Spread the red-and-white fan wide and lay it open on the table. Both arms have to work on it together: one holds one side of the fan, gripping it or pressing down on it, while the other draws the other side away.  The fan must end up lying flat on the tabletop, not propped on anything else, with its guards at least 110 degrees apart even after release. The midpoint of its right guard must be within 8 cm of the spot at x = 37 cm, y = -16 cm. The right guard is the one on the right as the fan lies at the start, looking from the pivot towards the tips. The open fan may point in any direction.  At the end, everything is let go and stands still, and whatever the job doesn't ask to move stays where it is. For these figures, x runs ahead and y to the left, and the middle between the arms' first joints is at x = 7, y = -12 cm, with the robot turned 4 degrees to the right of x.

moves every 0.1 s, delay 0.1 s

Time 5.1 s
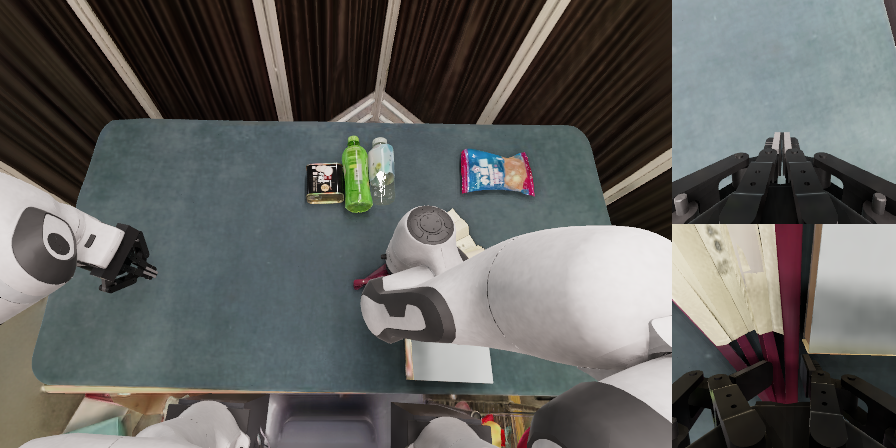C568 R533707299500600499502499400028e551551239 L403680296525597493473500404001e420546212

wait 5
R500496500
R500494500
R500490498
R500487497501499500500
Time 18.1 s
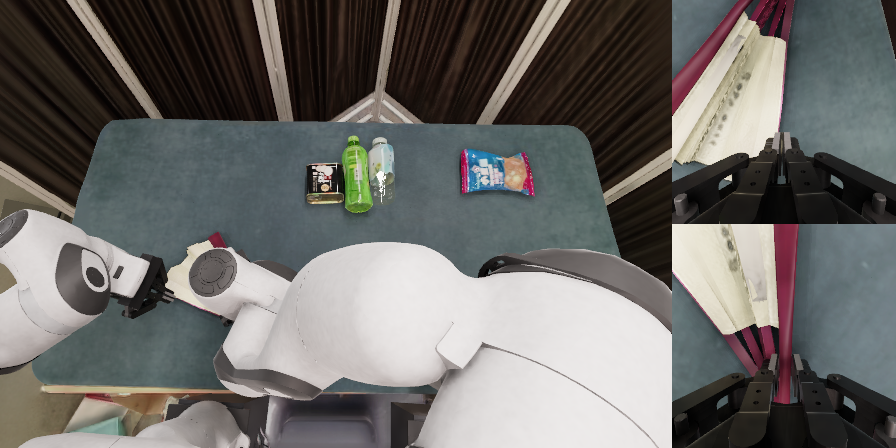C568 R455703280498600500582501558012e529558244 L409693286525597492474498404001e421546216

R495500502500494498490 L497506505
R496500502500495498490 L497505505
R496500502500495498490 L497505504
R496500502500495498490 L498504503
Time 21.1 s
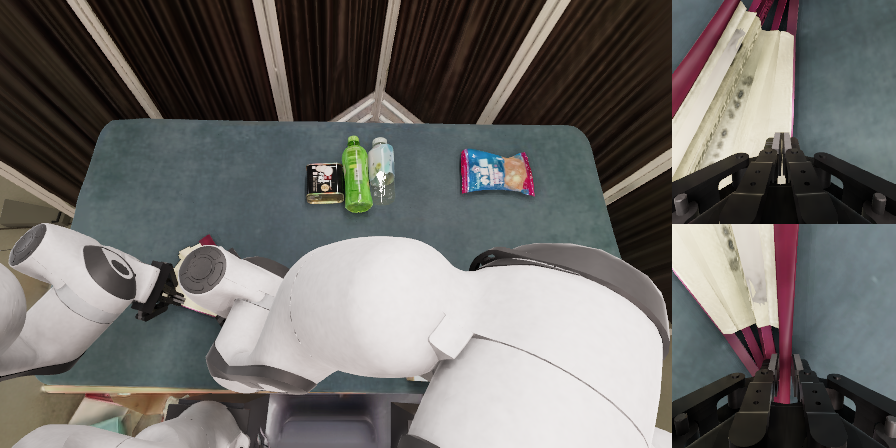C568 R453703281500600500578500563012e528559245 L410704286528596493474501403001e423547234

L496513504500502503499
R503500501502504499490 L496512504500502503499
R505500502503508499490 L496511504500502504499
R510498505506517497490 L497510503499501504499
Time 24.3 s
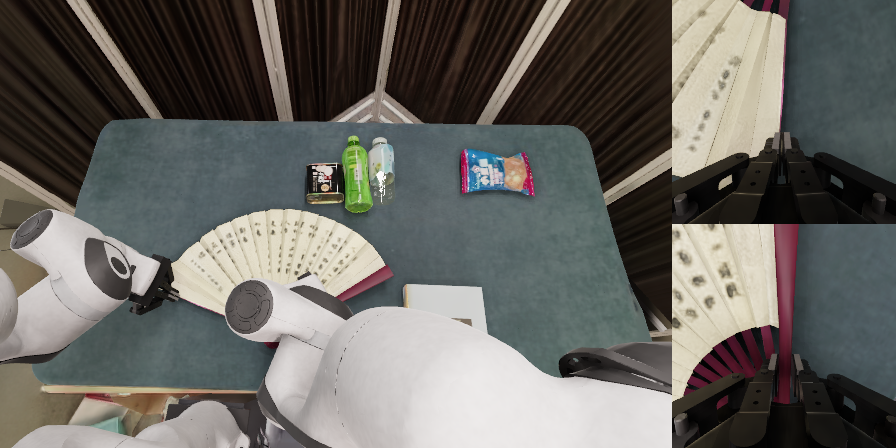C568 R481700274511599504549499413012e535550228 L407700288522597490470497405001e422547230

R504507504491498508490 L507467496503497498499
R500505501495498505490 L507479495502498499499
R498503499497498504490 L507488494
R498502498499498503490 L506494494
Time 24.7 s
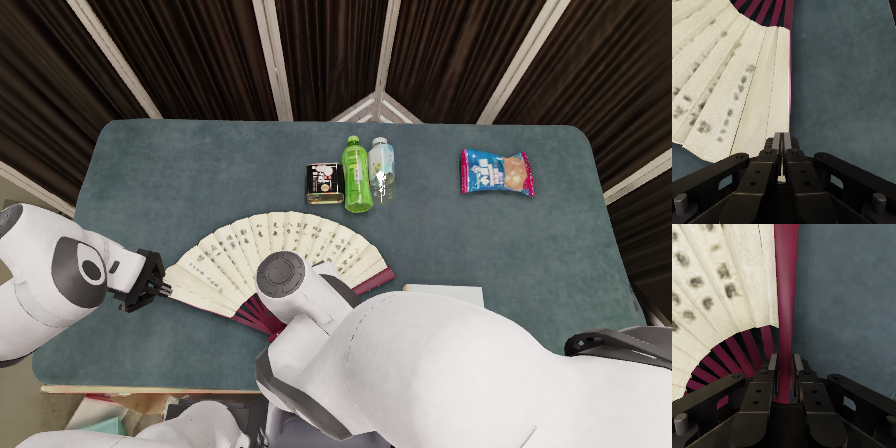C568 R483702276504600495549494413012e535551231 L408691288525597493472501404001e420546217

R498501499499498502490 L504496494
R498501499 L503497495
R498501499 L503496496
R498501499 L502496498
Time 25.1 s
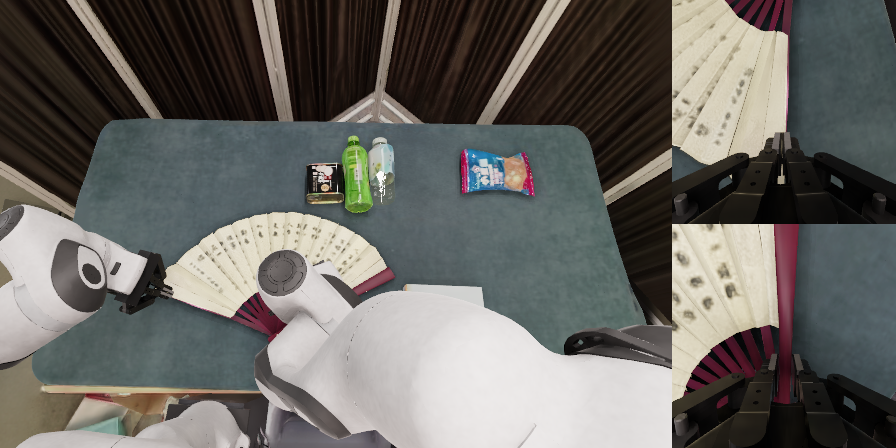C568 R483702276503600495549494413012e535551231 L409691287524597493472500404001e420546214

R498501499 L501497499
R498501499
R498501500
R499501500
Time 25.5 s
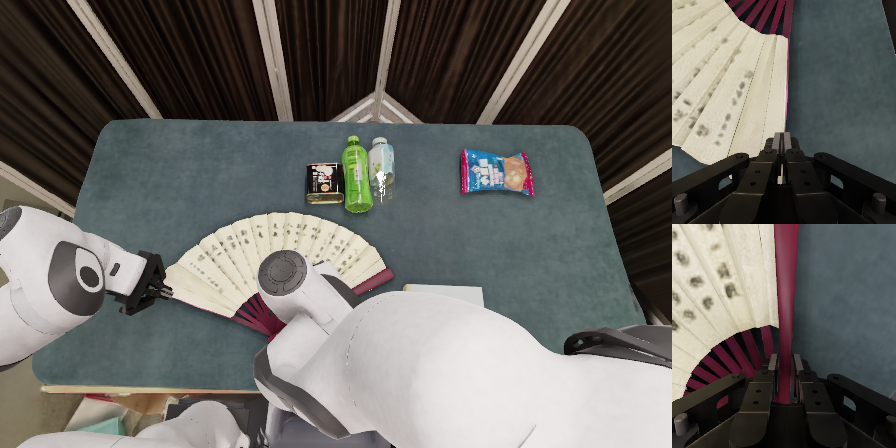C568 R482702276503600495550494413012e535551231 L409690287525597493473500404001e420546212

hold
hold
hold
hold
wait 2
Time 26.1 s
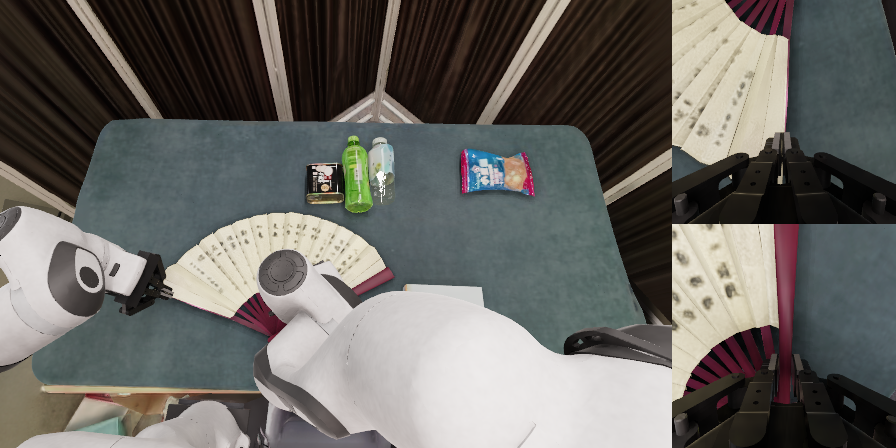C568 R482702275503600494550494414012e535551231 L409690287525597493473500404001e420546212

hold
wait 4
R499500501501499501514 L498497501
R499499501501499501512 L497493502
R499496501501499501512 L494483503
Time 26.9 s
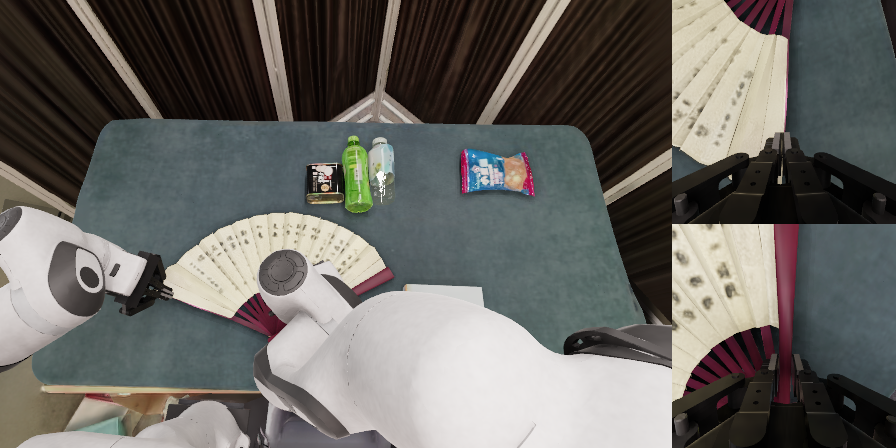C568 R482703275503600494551493414019e535551231 L409690287525597493472500404001e420546212

R498491502 L491474505
R498479504 L489464507
R499468505 L489459507
R505444505 L489457507
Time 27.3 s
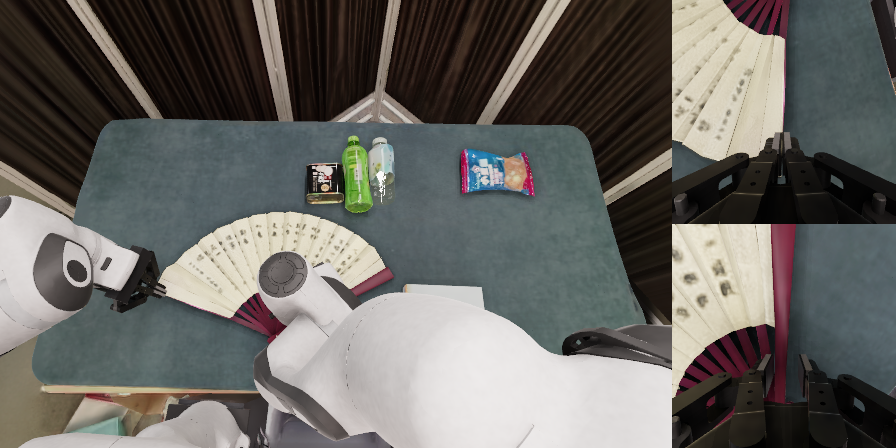C568 R482702274503600493551493415024e536551229 L406685287524597491471498404001e420546209

R511422506 L490457506
R520412506502501501500 L491461505
R526409506503501502500 L492465504
R527426504503501502500 L494472502
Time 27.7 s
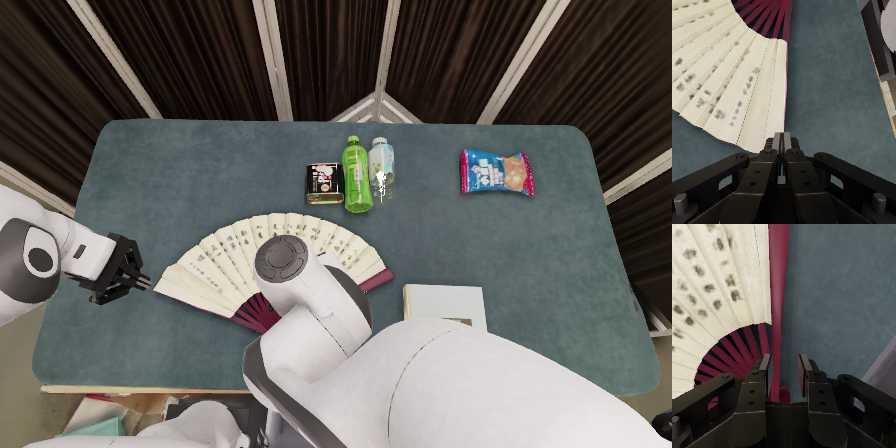C568 R485687275504600492552491415024e544547219 L403674289524597492472499404001e421547201

R526444501503501502500 L496479501
R520466499503502502500 L498486501
R513481498 L499491500
R508488499 L500493500
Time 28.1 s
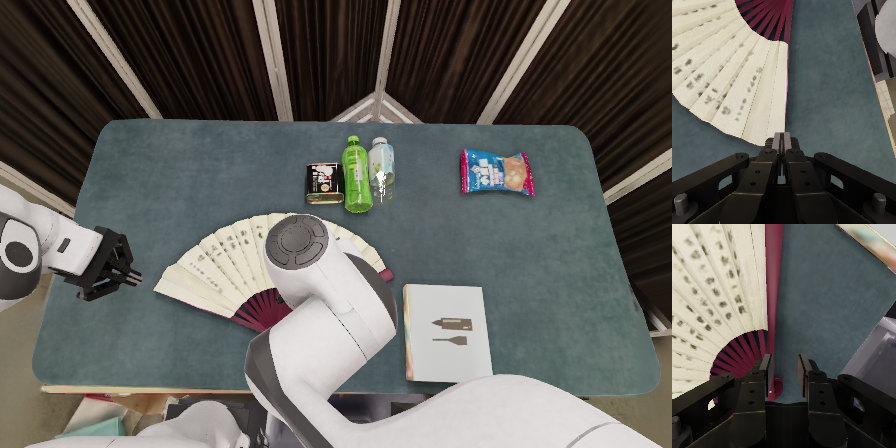C568 R491673276503600494552494415024e554545205 L402669290524597492472499404001e421548197

R505490500 L500494500
R504490502 L500494500
R503489502 L499494500
R503490502 L499495500
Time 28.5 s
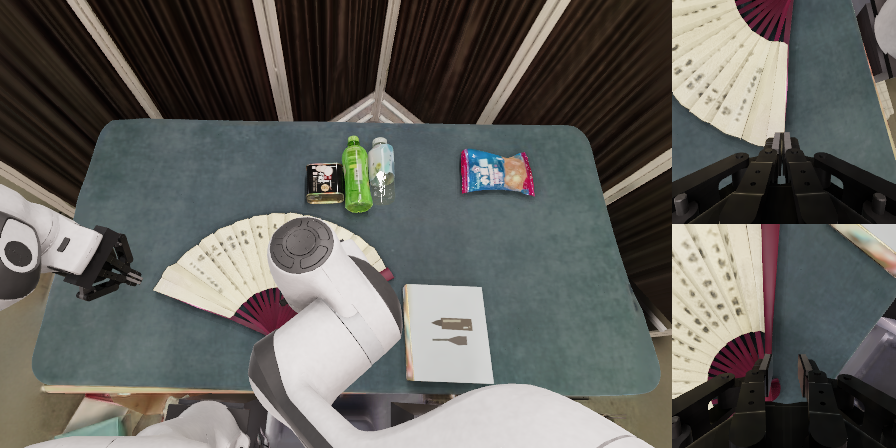C568 R491672276503600494551494414024e555545203 L402669290524597492472499404001e421548197

R503492501 L499496500
R502495499 L500498500
R501498499
hold
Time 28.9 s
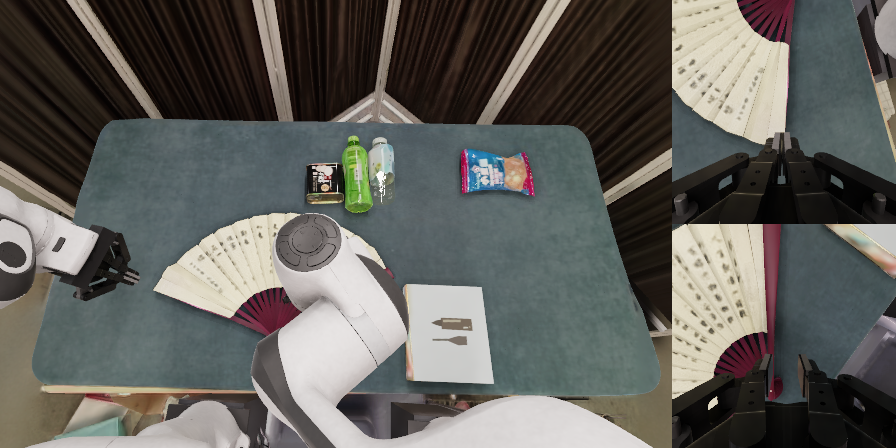C568 R492670276501600495550495414024e557546201 L402668290525597493473500404001e421549195

R499502499
R499502500
R498502500
R498501500
R498501500
R498501500
R498501500
R498501500
R498501500
R498501501
R498501501
R498500501
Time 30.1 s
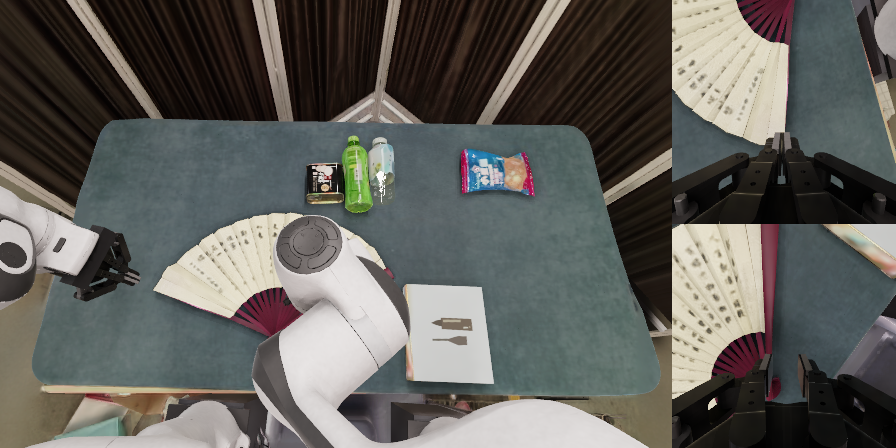C568 R492670275502600495550495414024e557546201 L402668290525597493473500404001e421549195

R498499502
R498499502
R499499502
hold
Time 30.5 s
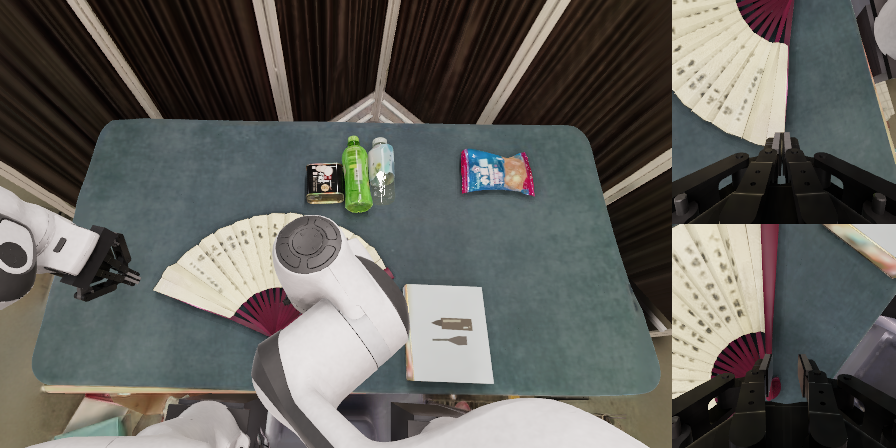C568 R492670275502600495551495414024e557546201 L402668290525597493473500404001e421549195

hold
hold
hold
hold
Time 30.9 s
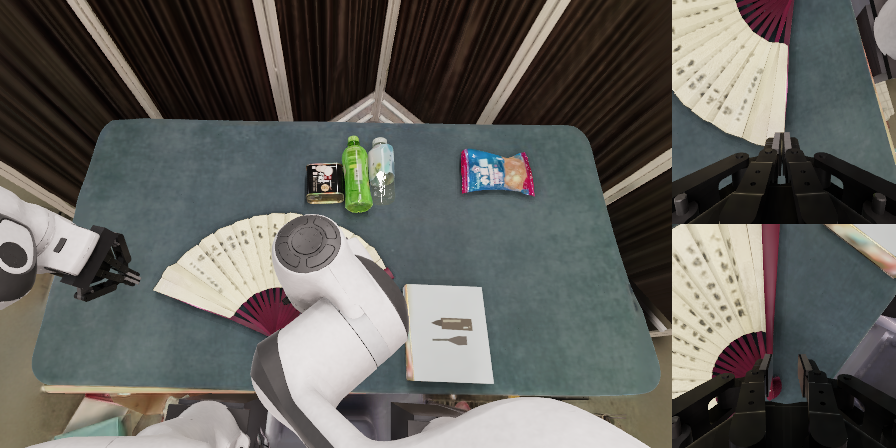C568 R492670276502600495551495414024e557546201 L402668290525597493473500404001e421549195

hold
hold
hold
hold
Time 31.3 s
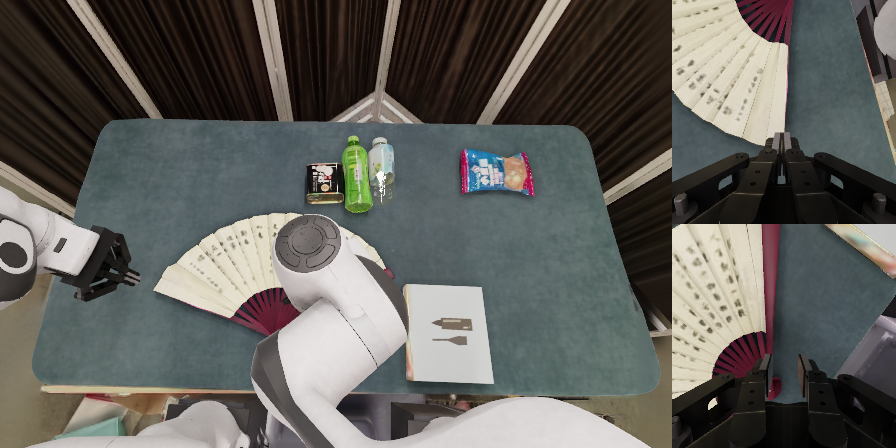C568 R492670276502600495550495414024e557546201 L402668290525597493473500404001e421549195

done
